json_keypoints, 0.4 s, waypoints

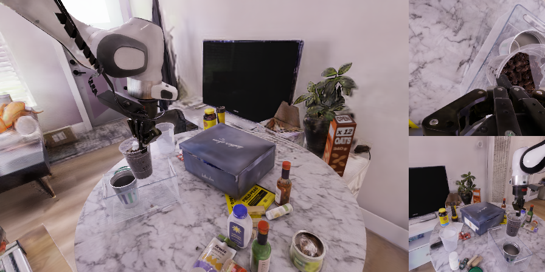R 433 75 270, -18 14 -97, -2 99 15, 3. Camera 156 -427 584, 66 59 -47, 63 -77 -8
{"arm": {"points": [454.3, 57.2, 387.2, 432.9, 63.4, 268.7, 432.3, 85.8, 272.1]}}

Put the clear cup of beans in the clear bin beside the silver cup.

{"arm": {"points": [512.7, 81.3, 381.4, 488.1, 90.0, 263.9, 490.1, 109.9, 266.7]}}
